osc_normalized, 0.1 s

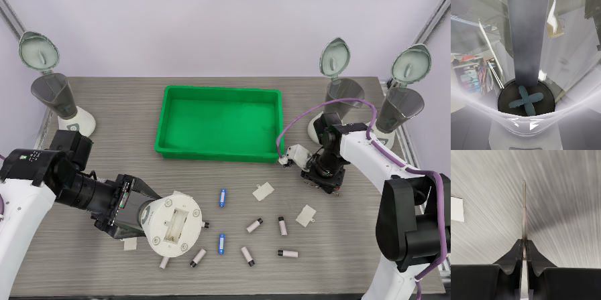R 349 -285 28, -1 5 -100, 92 -39 -3, 5. L 201 142 245, -5 -73 -69, 91 -32 27, 62. Camera -3 7 850, 50 -1 -86, -1 -100 1

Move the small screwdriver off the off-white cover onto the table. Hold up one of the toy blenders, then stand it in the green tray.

[0.001, 0.000, -0.014, 0.000, 0.000, 0.000, 1.00, 0.000, 0.000, 0.000, 0.000, 0.000, 0.000, 0.54]
